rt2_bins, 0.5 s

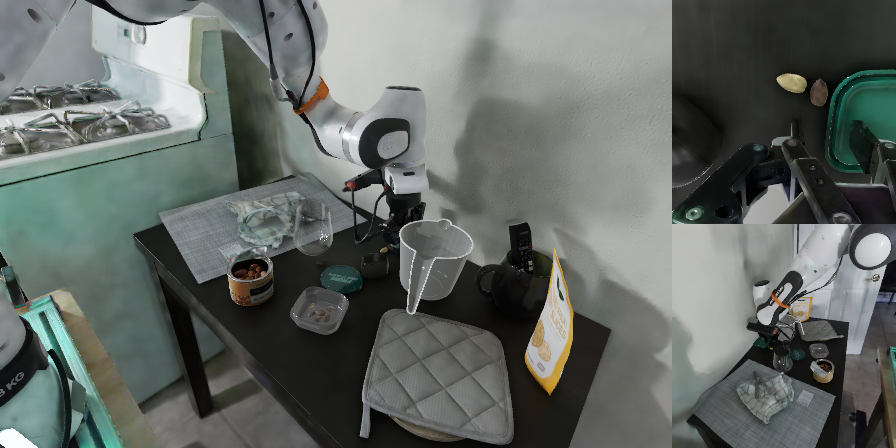R 686 -85 21, 5 -13 -99, 100 0 5, 41. Camera 91 -429 502, 61 58 -54, 70 -71 4

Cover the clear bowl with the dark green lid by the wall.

0 128 128 128 128 128 128 138
